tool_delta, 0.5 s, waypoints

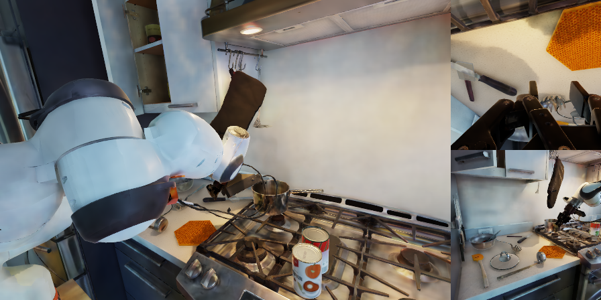R -60 398 832, -26 83 49, -81 9 -58, 40. Camera 573, -2 25 97, 100 9 0

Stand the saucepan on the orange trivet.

R569358449505497509499
